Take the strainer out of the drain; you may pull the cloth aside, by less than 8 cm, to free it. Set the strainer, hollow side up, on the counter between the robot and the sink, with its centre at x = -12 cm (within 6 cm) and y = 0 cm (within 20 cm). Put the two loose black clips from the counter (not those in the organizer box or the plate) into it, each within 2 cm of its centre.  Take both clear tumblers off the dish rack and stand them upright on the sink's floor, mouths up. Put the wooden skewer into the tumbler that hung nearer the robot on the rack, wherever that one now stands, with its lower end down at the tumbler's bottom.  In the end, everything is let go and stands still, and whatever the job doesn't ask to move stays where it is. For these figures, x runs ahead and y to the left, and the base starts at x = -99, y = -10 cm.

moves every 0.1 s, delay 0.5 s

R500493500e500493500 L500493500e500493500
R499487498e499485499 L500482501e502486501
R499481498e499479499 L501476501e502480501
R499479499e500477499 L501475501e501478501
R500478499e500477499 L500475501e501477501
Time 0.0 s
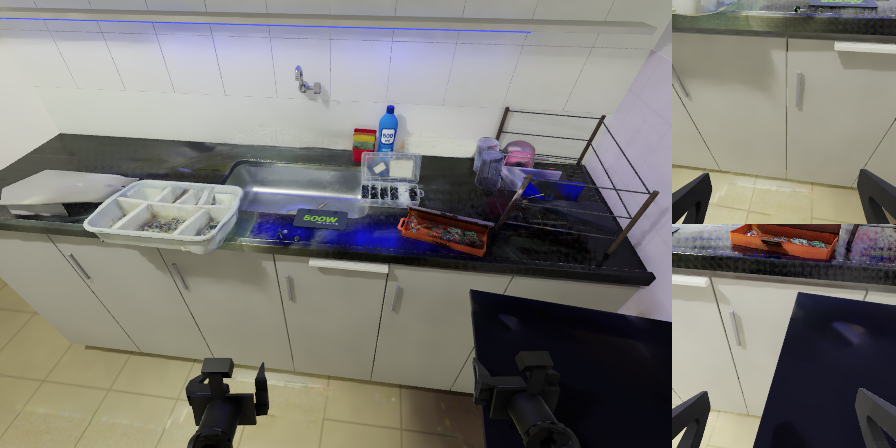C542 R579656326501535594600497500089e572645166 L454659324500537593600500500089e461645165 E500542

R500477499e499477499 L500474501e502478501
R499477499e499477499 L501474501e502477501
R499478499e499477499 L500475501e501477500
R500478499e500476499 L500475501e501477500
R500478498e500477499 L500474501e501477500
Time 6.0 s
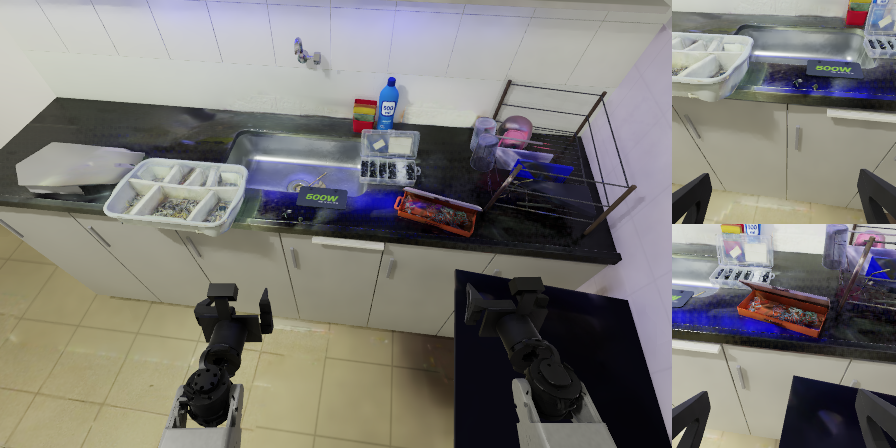C554 R578654324502535594600497499089e571644165 L453658324500537593600500500089e459644164 E500554

B520503500
B520503500
B520502500
B520502500
B520502500
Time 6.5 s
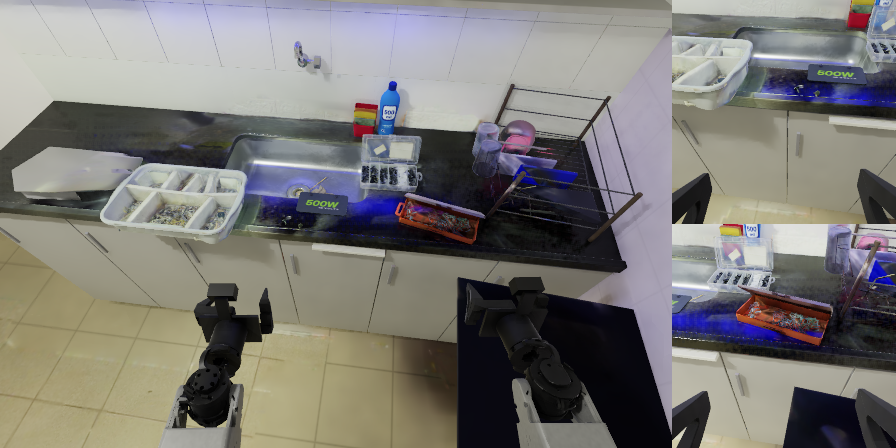C554 R577654325501535594600497500089e571644166 L452657323499537593600500501089e460643164 E500554

B520503500
B520503500
B520503500
B520502500
B519502500
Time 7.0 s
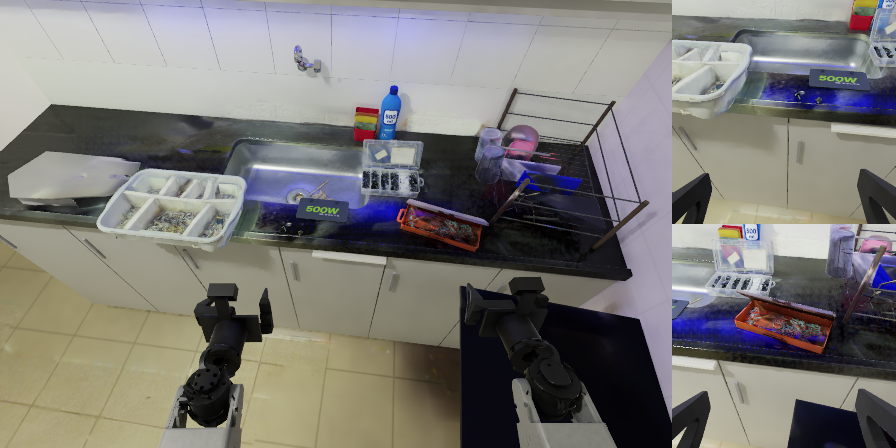C554 R578653328500535594600497501089e573643168 L453656325499537593600500501089e461642166 E500554

B519502500
B519502500
B520503500
B520503500
B520503500
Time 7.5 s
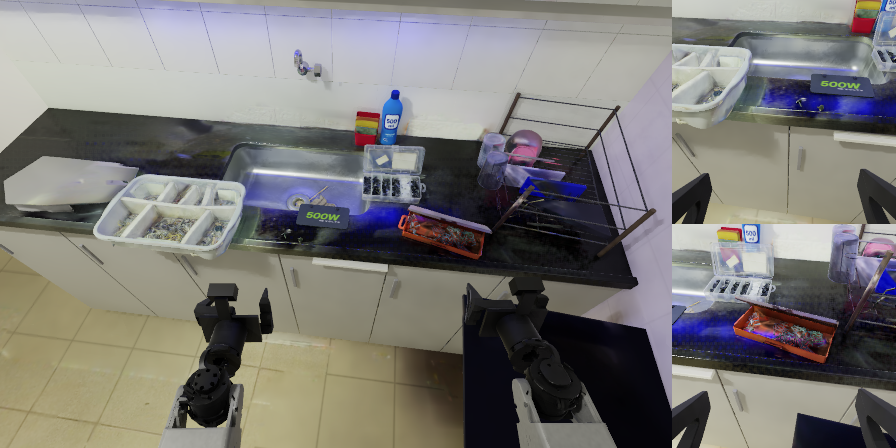C554 R577653326501535594600497500089e571643167 L452656324499537593600500501089e460642165 E500554

B520502500
B520502500
B520502500
B520502500
B520503500
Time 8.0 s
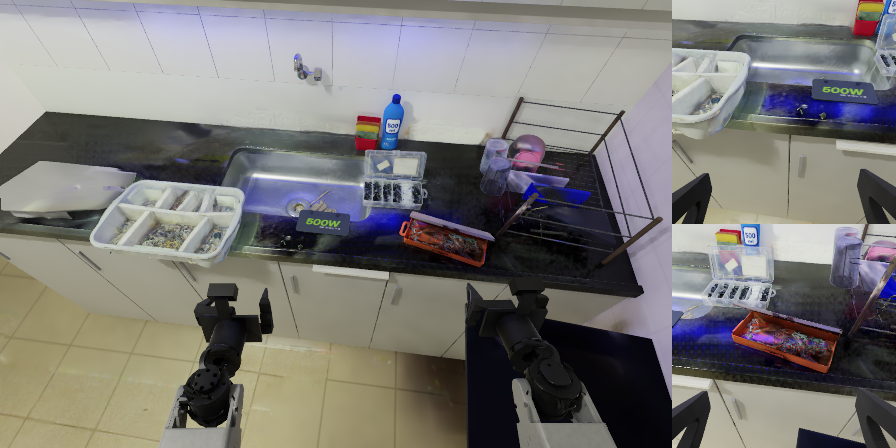C554 R578653326501535594600497499089e571643167 L453657325500537593600500500089e460643166 E500554

B520503500
B520503500
B520502500
B520502500
B520502500
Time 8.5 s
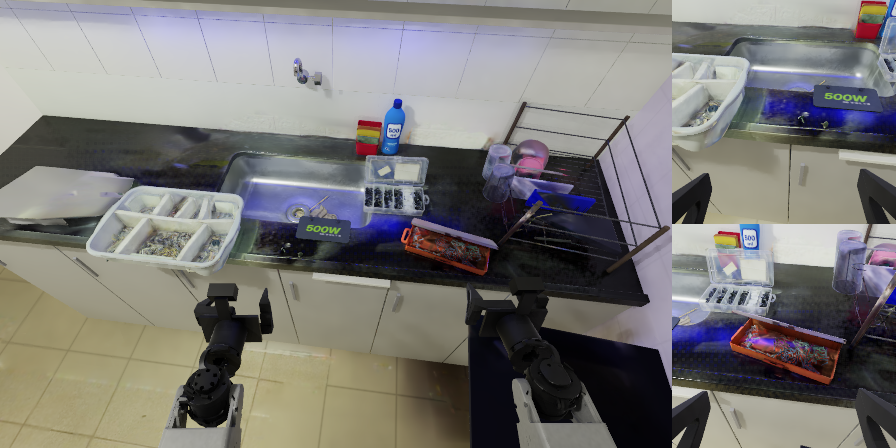C553 R578650327502535594600497499089e570640167 L453653326500537593600500500089e459639167 E500554

B520502500
B520503500
B520503500
B520503500
B520502500
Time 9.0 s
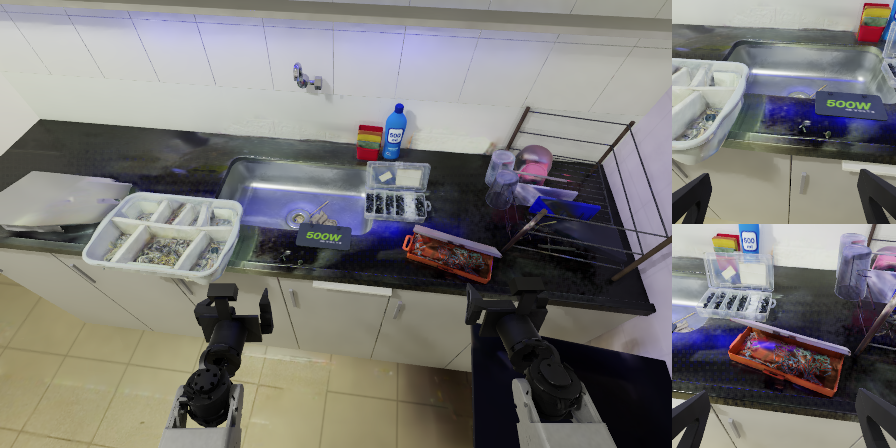C553 R580652326502535594600497499089e572642166 L455655325500537593600500500089e461641166 E500554

B520502500
B520502500
B520502500
B520503500
B520503500
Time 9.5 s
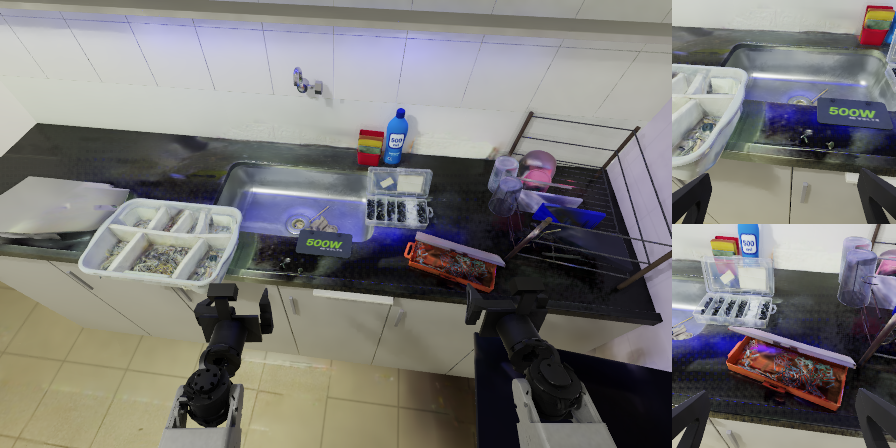C554 R576653325501535594600497500089e569643166 L451656324500537593600500500089e458642165 E500554

B520503500
B520502500
B520502500
B520502500
B519502500
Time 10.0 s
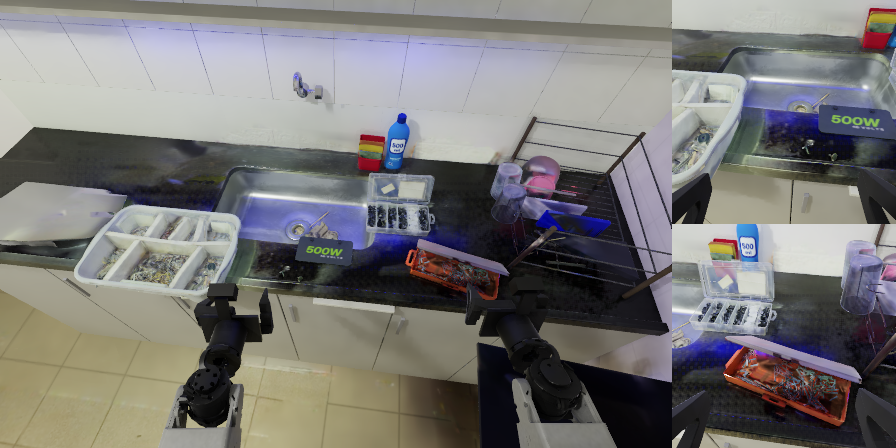C554 R574653326500535594600497501089e569643167 L449656323499537593600500502089e458642164 E500554

B519503500
B519503500
B520503500
B520502500
B520502500
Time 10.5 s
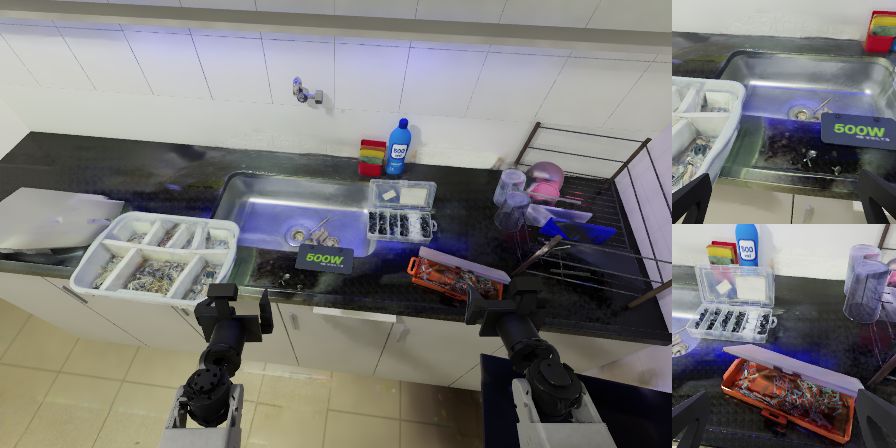C554 R577652326501535594600497500089e571642167 L452656324500537593600500500089e459642165 E500554

B520502500
B520502500
B520503500
B520503500
B520503500
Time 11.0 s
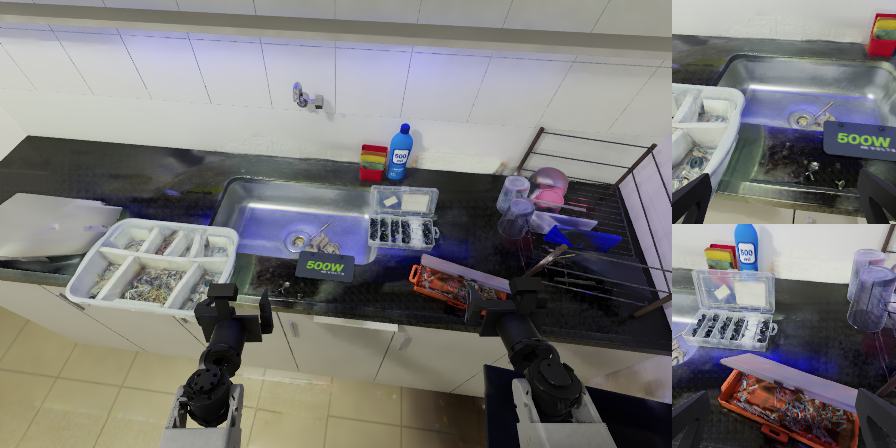C554 R579652326501535594600497500089e573642167 L454655324499537593600500501089e461641165 E500554

B520502500
B520502500
B520502500
B520502500
B520503500
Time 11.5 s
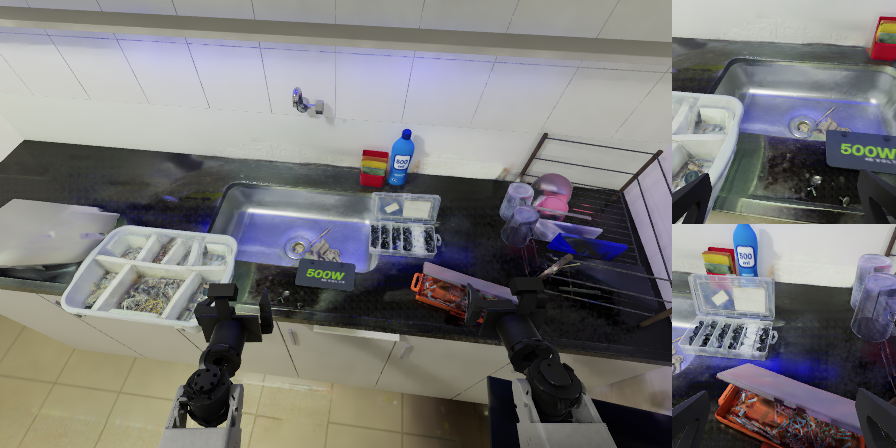C554 R573657326501535594600497500089e567647167 L448660325500537593600500500089e455646166 E500554

B520503500
B520503500
B520502500
B520502500
B520502500
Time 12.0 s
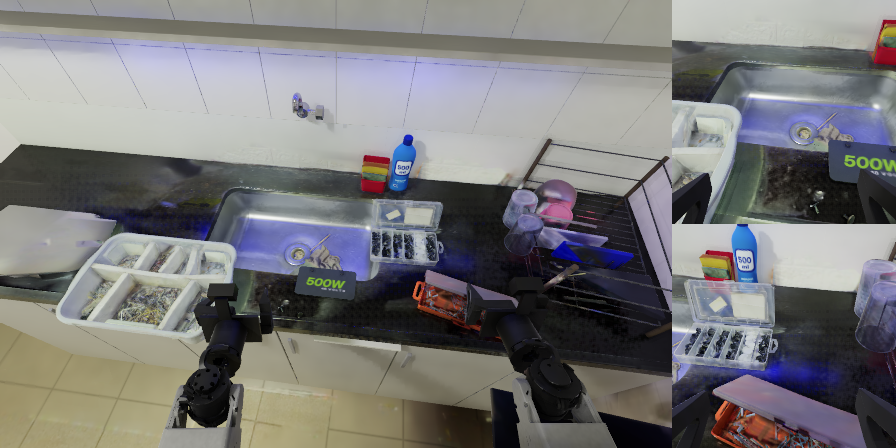C553 R575652326501535594600497500089e568642167 L450655325500537593600500500089e457641165 E500554

B520502500
B520503500
B520503500
B520503500
B520502500
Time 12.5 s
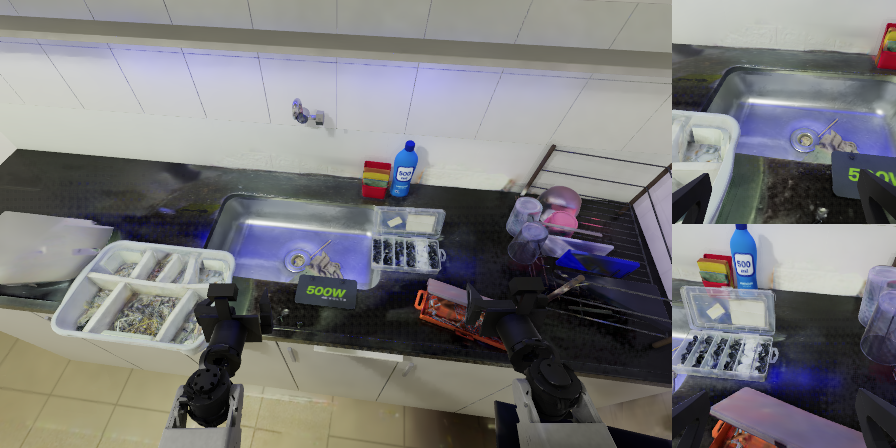C554 R579656324503535594600497498089e570646165 L454659325501537593600500499089e459645166 E500554

B520502500
B520502500
B520502500
B520503500
B520503500
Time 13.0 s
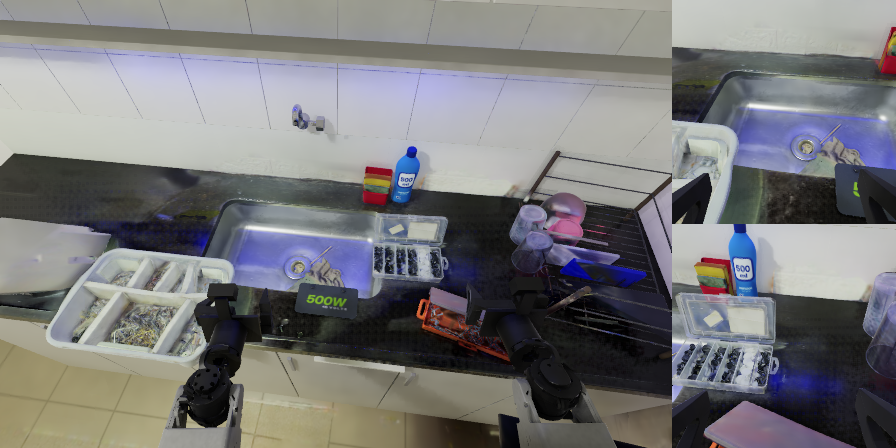C553 R577650324501535594600497500089e572640165 L452654322499537593600500501089e460640163 E500554

B519503500
B519502500
B519502500
B520502500
B520502500
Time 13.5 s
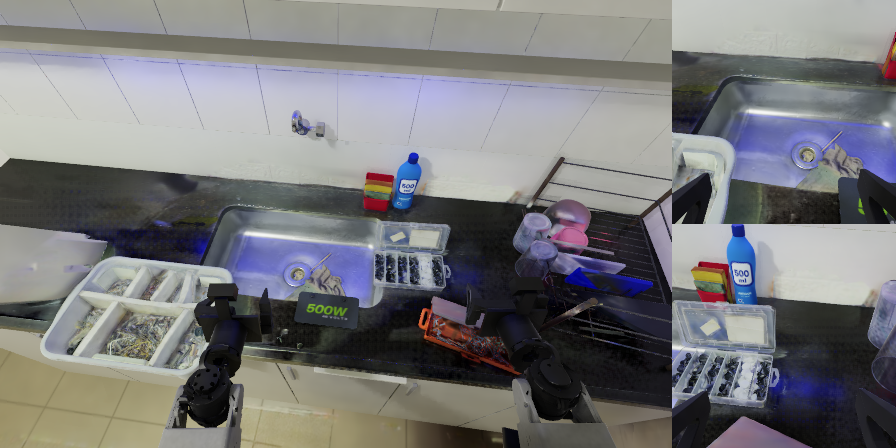C554 R579653325501535594600497500089e573643165 L454657323499537593600500501089e461643164 E500554

B520503500
B520503500
B520503500
B520502500
B520502500
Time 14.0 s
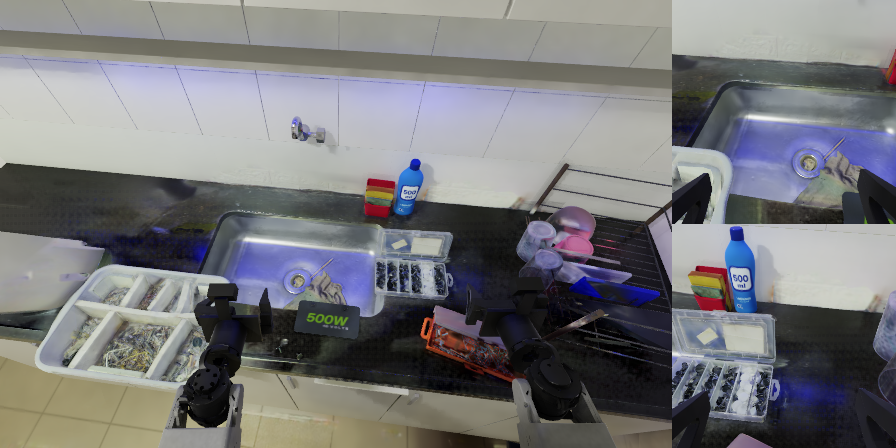C553 R582654331501535594600497500089e577644172 L457658329499537593600500501089e465644170 E500554

B520502500
B520502500
B520503500
B520503500
B520503500
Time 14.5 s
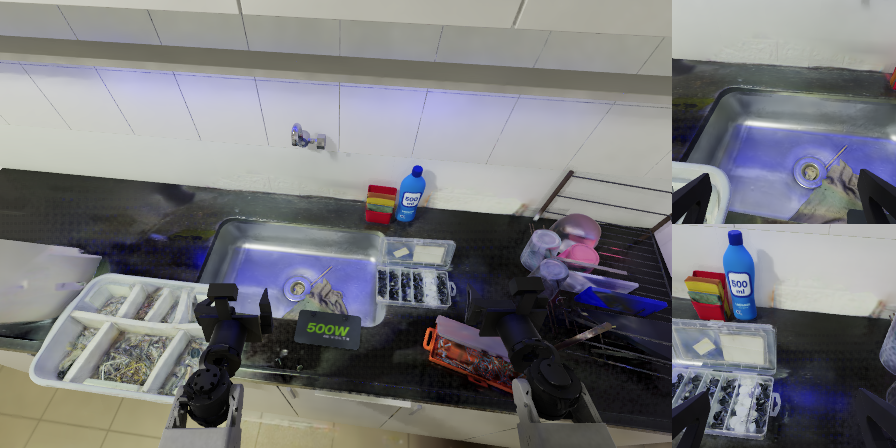C554 R577654325501535594600497500089e571644166 L452657324500537593600500500089e459643165 E500554

B520502500
B520502500
B520502500
B520502500
B515502500
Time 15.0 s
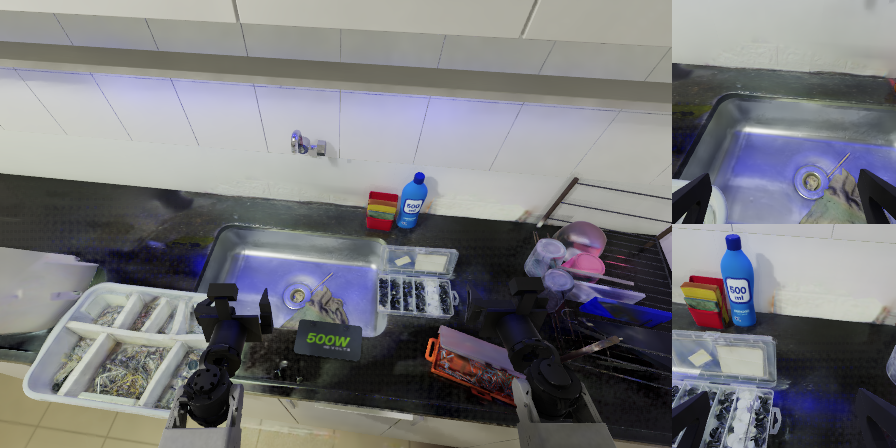C554 R576652328500535594600497501089e572642169 L451655325498537593600500502089e461641166 E500554

B510502500
B505502500
hold
hold
hold
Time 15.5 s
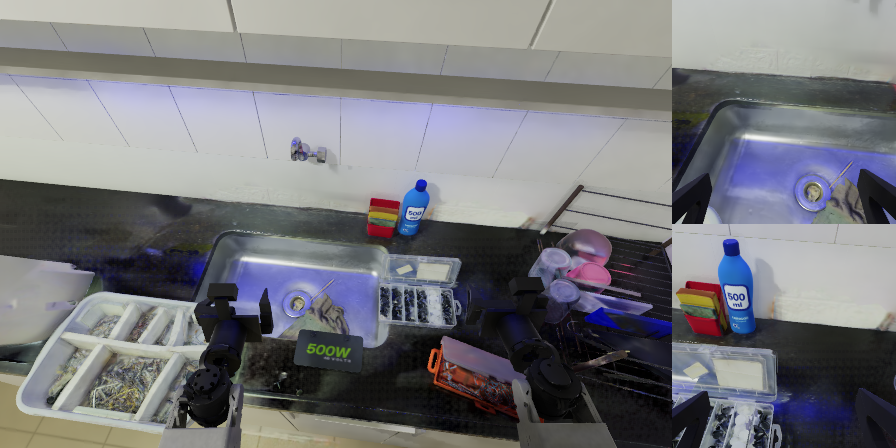C553 R578650326501535594600497500089e571640167 L453653325500537593600500500089e460639165 E500554

R500499500e500499500 L500499501e500500501
R500500500e500500500 L500500501e500501501
R500501500e500501500 L500502500e500502500
R500502500e500502500 Le500502500
R500502500e500503500 L500501500e500504500
R500502500e500504500 L499502500e500505500
R500503500e500505500 L500504500e500505500
R500504499e500505499 L500506500e500505500
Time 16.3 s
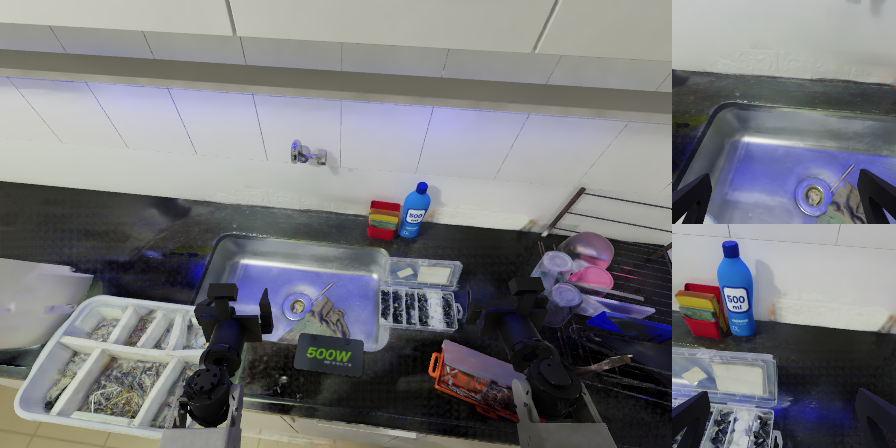C553 R577650327500535594600497501089e572640168 L452653324499537593600500502089e461640165 E500554

R500504500e500506500 L500505500e500506500
R500505500e500507500 L500504500e500507500
R500504500e500506500 L500505500e500506500
R500502500e500503500 L500504500e500503500
Re500503500 L500502500e500502500
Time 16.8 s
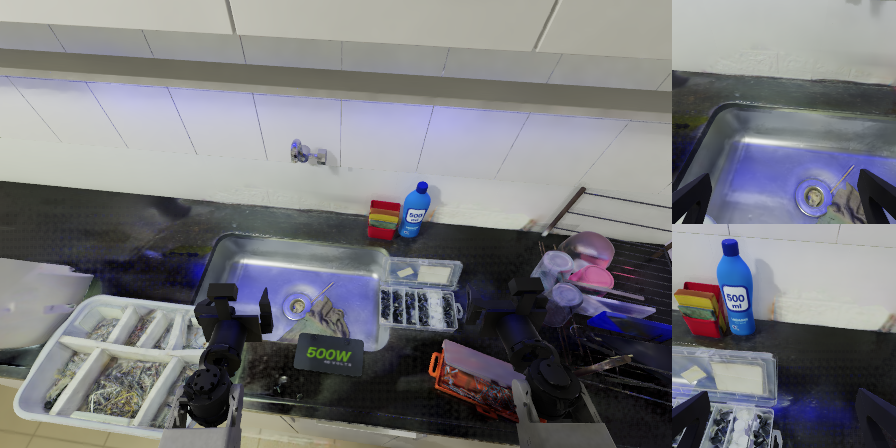C553 R577651327500535594600497501089e572640168 L452653324499537593600500502089e461640165 E500554

Re500502500 Le500502500
Re500502500 L500502500e500502500
L500502500
L500502500
L500502500
L500502500
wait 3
R500502500
R500502500
R500502500
hold
R500502500
hold
R501501499 L502501500500501498500
R503501499498500500500 L504501501499501497500
R512498498493500499500 L517500504497505489500
R520495497490501499500 L527498507496509482500e497507513
R531490497488501498500 L534494511495512475500e497510520
R532488498487501499500 L536494512494513474500
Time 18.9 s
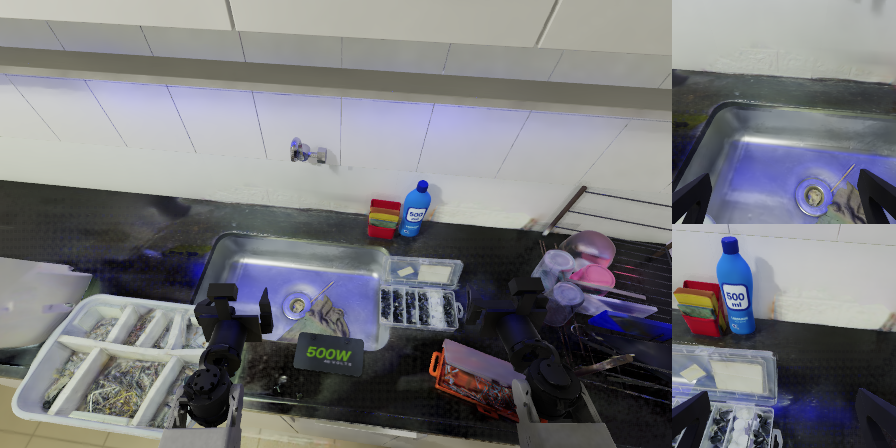C553 R578653327501535594600498500089e572643168 L453656325500537593600500500089e460642167 E500554

R533488498486500498500 L537492514494513473500
R533488499486500498500e582493519 L538495513493512473500
R532489499486500498500 L540494513493512472500e497511529
R539491496483500497500e668442523 L539494513494513471500e490510528
R544499492478500497500e672429528 L536496512494514473500
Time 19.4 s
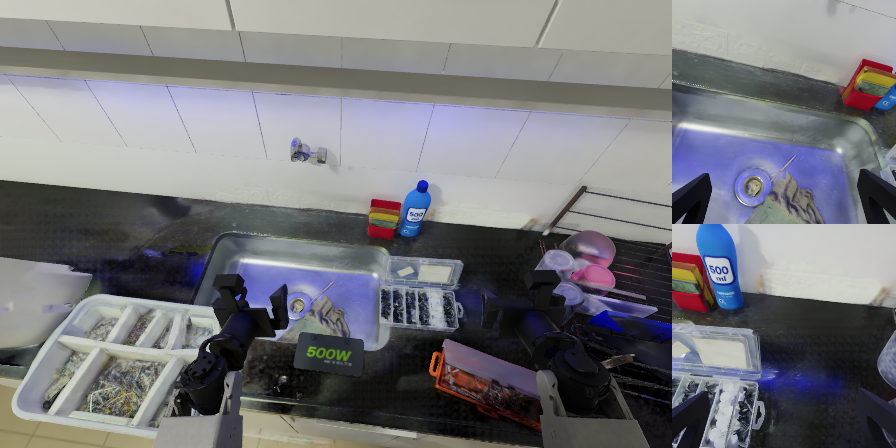C553 R586653324502552586600497500089e577643171 L466655327524540588595470488089e461644172 E500554

R552503491475500496500e675416535 L534497513493513474500
R559508490472500496500e673405540 L539494513493513472500e500508531
R564513490469500495500e668397544 L542492513494513471500e495507531
R569516489467501494500e659392548 L536496511494513475500
R573518489466501494500e650388551 L527499513494511477500
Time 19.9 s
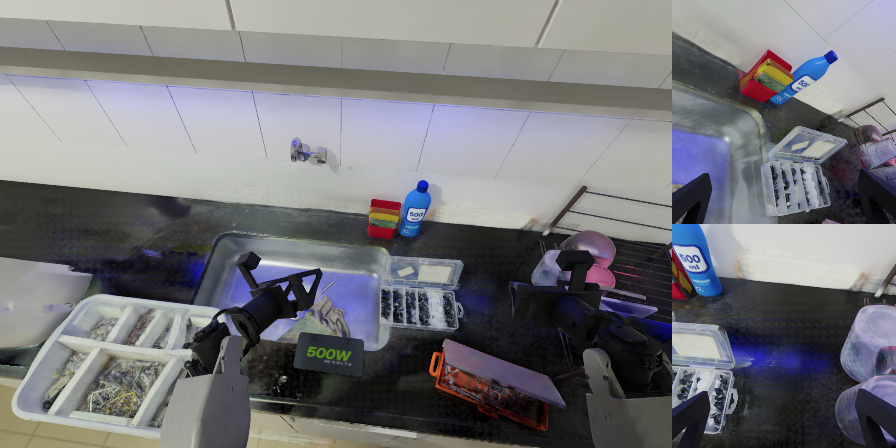C553 R597648325503561579600497499089e598642177 L486651332562528573562426475089e462649185 E500554

R569516490468501494500e637389550 L521498509496508484500e479504522
R565514491471501494500e625391549 L514500505498505491500e476502514
R557511492475502494500e606402544 L500501504
R550508493478502494500e589414539 L496503503
R543505494482502495500e572427534 L499504501
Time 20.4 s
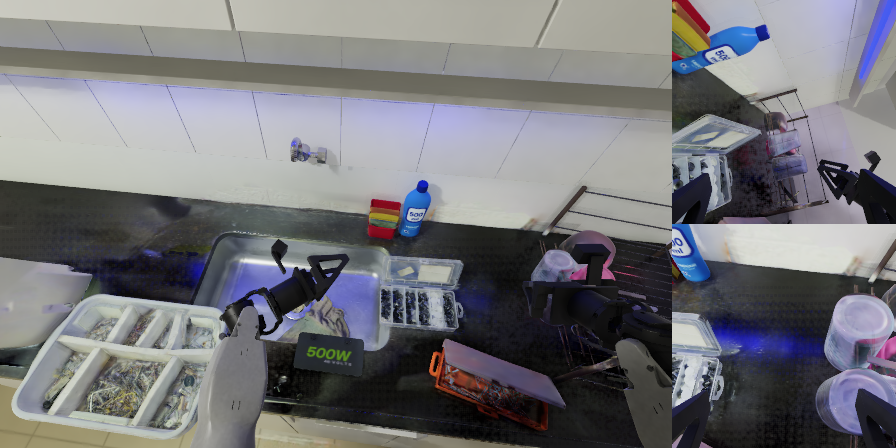C553 R604648324502569572600498500089e623632181 L505648338584499554514404477089e462652199 E500554

R535503496486502495500e556441528 L500502501
R527502497489501496500e540456522
R519501498493501496500e525471515
R510501500497500497500e512486507
R502502500
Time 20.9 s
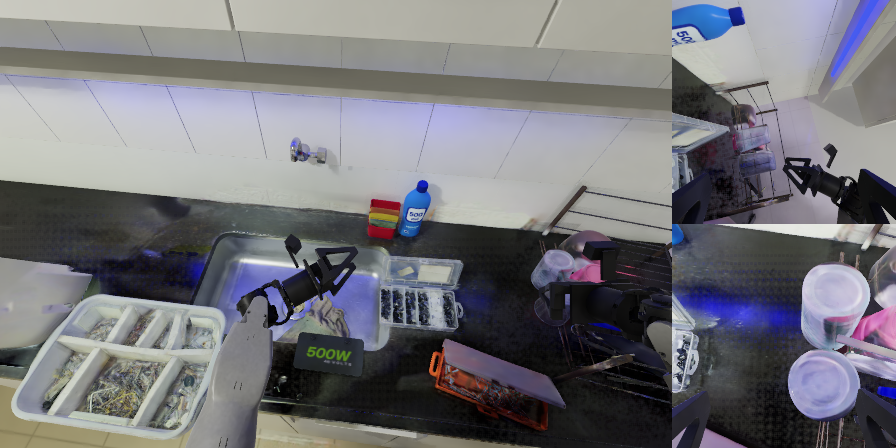C553 R613651323502580560600497501089e644616187 L510647339587490548500402479089e455652205 E500554

R500504499
R501503500
R501503500
R501503499
R500503499
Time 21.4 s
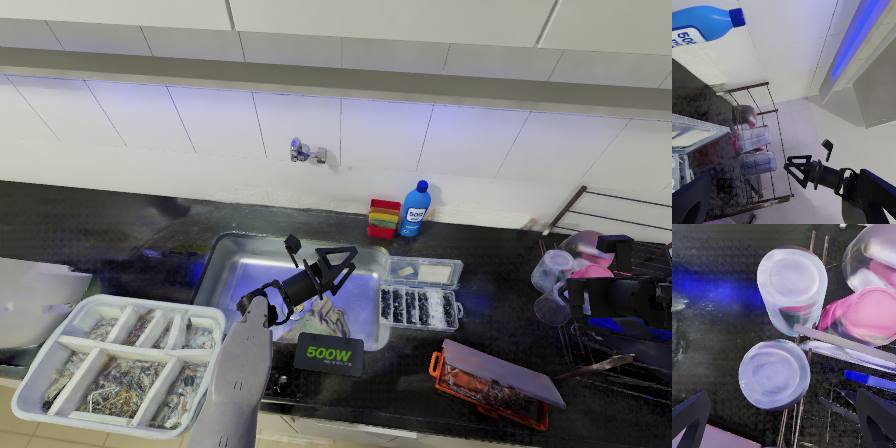C553 R621651322508586551600491500089e657603194 L510647340587490548500402479089e455652205 E500554

R501502500
hold
R500502500
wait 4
R500504500
R499506499
R499516500e514481509
R499525502e518476514
R503530506e517478520
R507526513
R506514517
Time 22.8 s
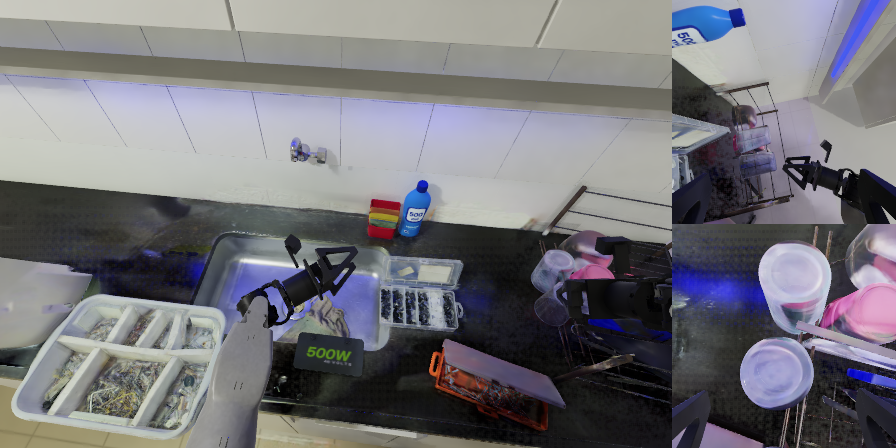C553 R621652322507586550600492500089e657602194 L510647340587490549500402479089e455652205 E500554

R504508515e506494517
R501503509502500500460e510486515
R503499505501500499460
R504496505501500499474
R501500502500500500490e503496504
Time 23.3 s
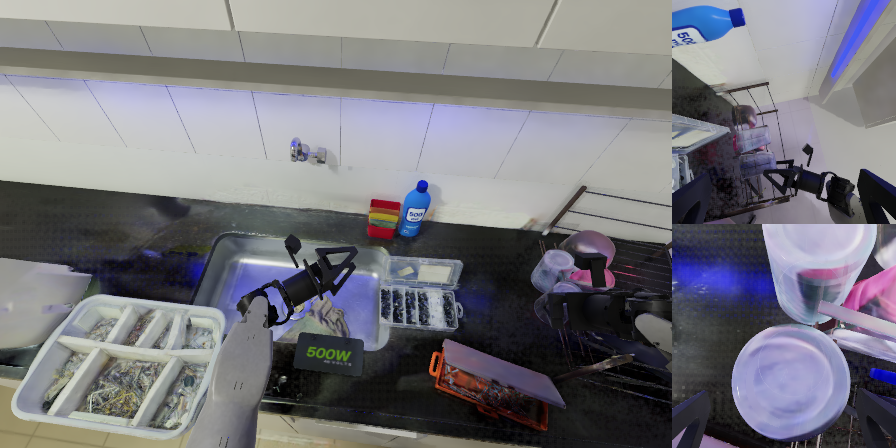C553 R620666322506587548600492501089e662596200 L510647340587490549500402479089e455652205 E500554

R501500501500500500490e503496503
R502498503501500499490
hold
hold
hold
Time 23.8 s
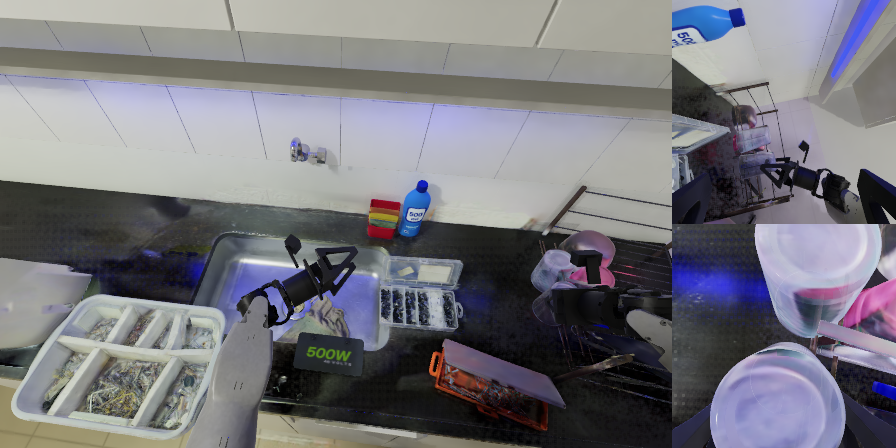C553 R620668325506587549600493500060e664593204 L510647340587490549500402479089e455652205 E500554

R500499501
R500497501
R499482499e511479506
R498467499e516465509
R497446501
R497438500
R491441495500498501490e510469498
R484445489498498503490e505484491
R465458489500496513490e501496488
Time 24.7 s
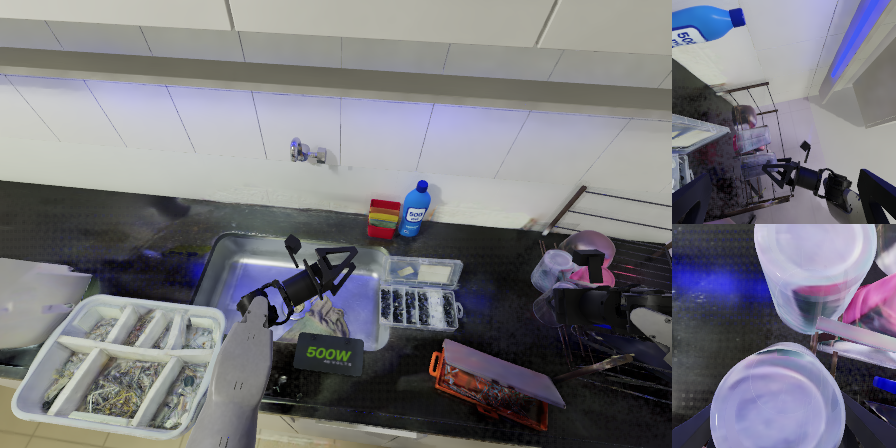C553 R620665324506587548600494499060e665589205 L510647340587490549500402479089e455652205 E500554

R449472493504494521490
R441495494504493526490
R442507496504494527490
R448505506506495527490
R469500512505497518490
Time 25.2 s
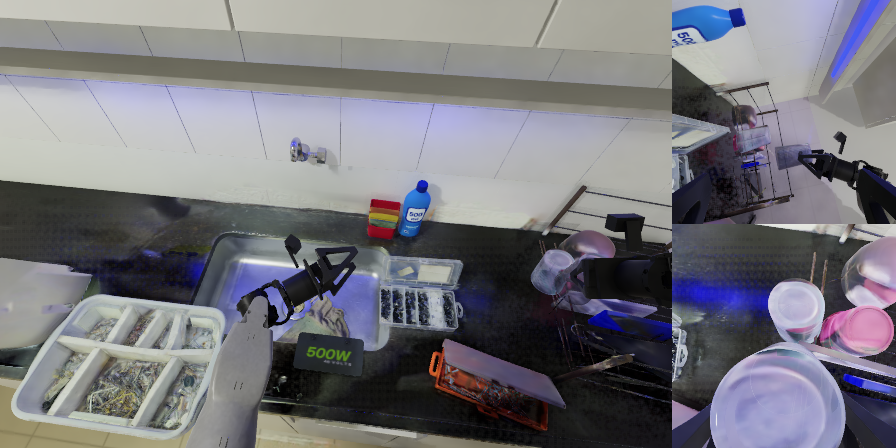C553 R617638326503586551600496500060e670576206 L510647340587490549500402479089e455652205 E500554

R481499516505498513490e499507510
R480499514505498513490
R474500514505497516490
R472502512505497517490
R469502517506497520490
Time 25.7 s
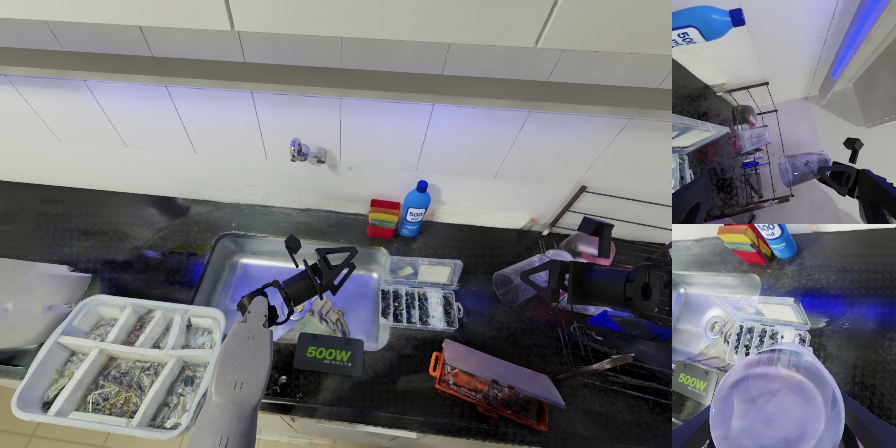C553 R588636323460574554591540512060e669581204 L510647340587490549500402479089e455652205 E500554

R473503515505497517490
R472501517505497518490
R473500514505497517490
R469502514505497519490e469547504
R472503512504497517490
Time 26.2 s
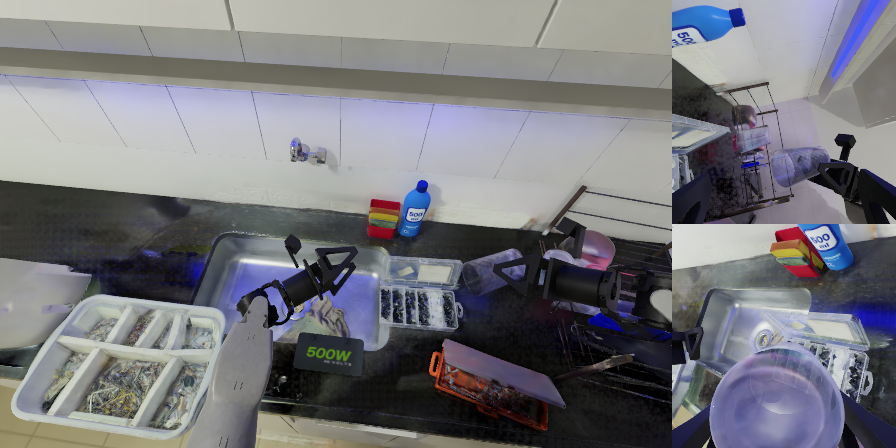C553 R576639328440558555577561519060e665590207 L510647340587490549500402479089e455652205 E500554

R468504513504497520490
R471503512504497518490
R469503514504497519490
R473501512504497517490
R470502514505497519490
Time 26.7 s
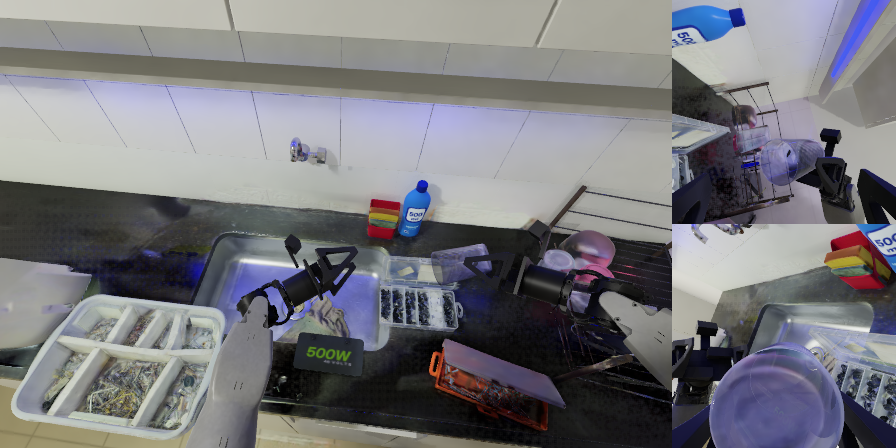C553 R563642334424535555555578528060e654609208 L510647340587490549500402479089e455652205 E500554

R475500511504497516490e466529510
R471502513504497518490e459532514
R475501509503497516490
R479500509503498513490
R483499506503498510490
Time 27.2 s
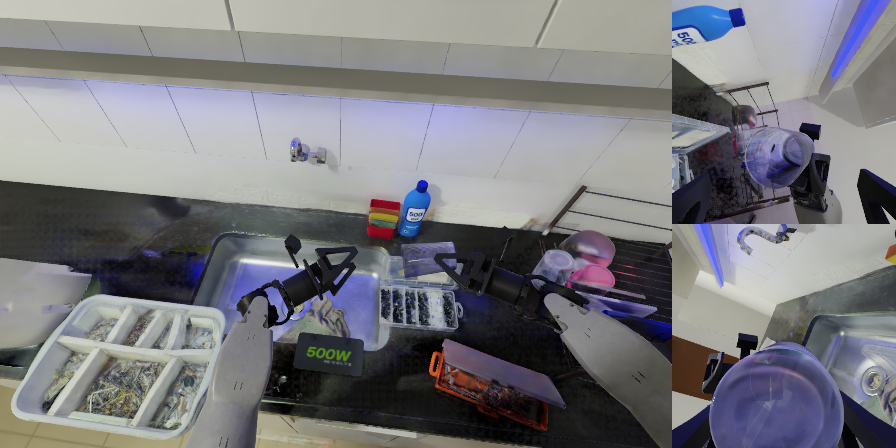C553 R549645338414507550528589535060e639626212 L510647340587490549500402479089e455652205 E500554

R492498505502499506490
R497495504501500503490
R499494500
R499495500
R500496500
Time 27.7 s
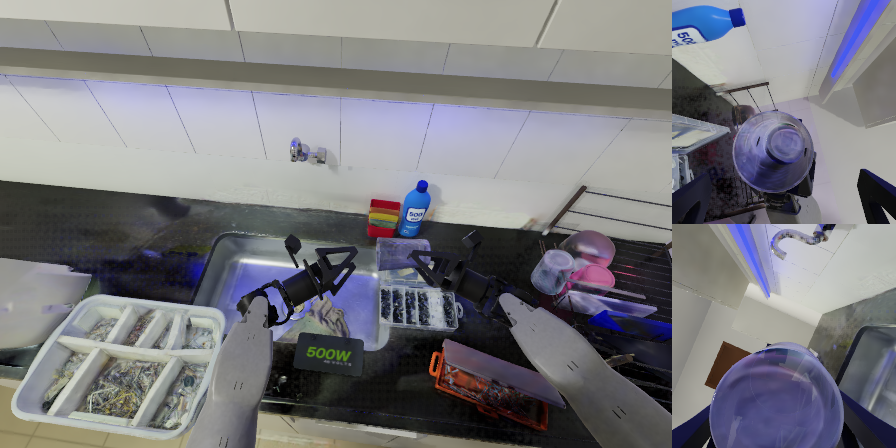C553 R537648342413484546504591540060e625636218 L510647340587490549500402479089e455652205 E500554

R500496500
R500497500
R500498500
hold
hold
hold
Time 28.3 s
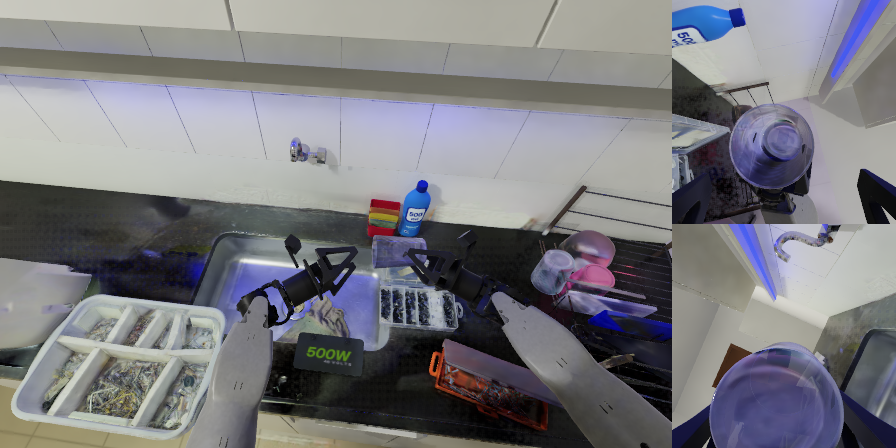C553 R536648343413481545501591541060e622638219 L510647340587490549500402479089e455652205 E500554

hold
L501502500
L503502500
L512502502500502499500e481501509
L521503504500503498500e477500514
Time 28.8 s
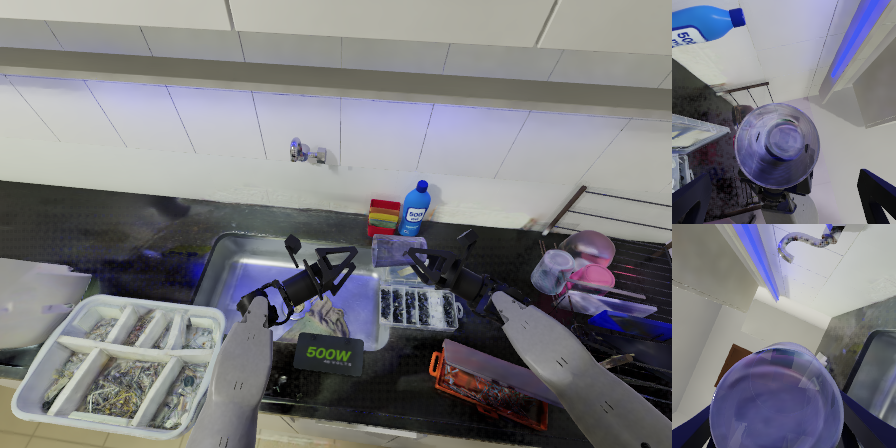C553 R536647343413480545500591541060e622638219 L510647340587490549500402479089e455652205 E500554

L525504505500504498500
L518501513500502499500
L522499512e489501520
L524496510e485500520
L515498507
L501499510
L502501505500499500469e481499510
L501501502500500500469e475498510
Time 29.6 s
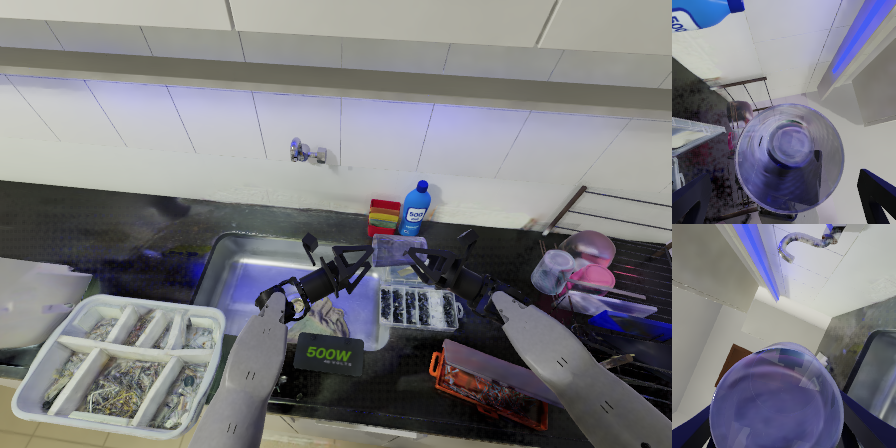C553 R536647343413480545500591541060e622638219 L520649342588487546496402480089e451652210 E500554

L497504500501501502483
R499502501 L495503500501501502490
R501503501 L498503501500500501490
R501503501 L498504501500499501490
R501503501 L498503501
